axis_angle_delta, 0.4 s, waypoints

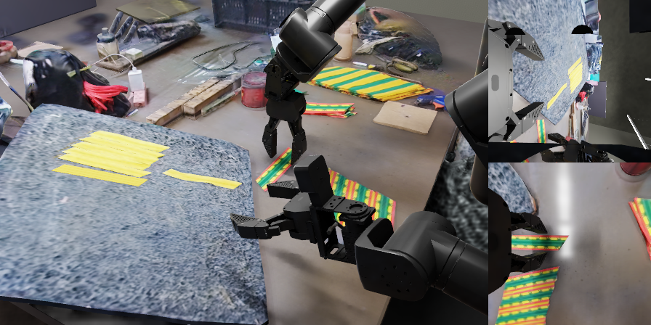R 461 -76 22, 0 0 -100, -100 -2 0, 53. L 376 247 126, 94 -11 -34, -11 -99 0, 106. Camera 6 847 701, 44 -70 -56, -85 -53 0

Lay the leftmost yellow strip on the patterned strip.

right position: -0.2 -2.6 4.6; rotation: 0.60 -0.58 -0.55 0.3; gripper: 5.3
left position: 5.2 1.2 3.1; rotation: -0.36 0.72 0.59 10.9; gripper: 7.9
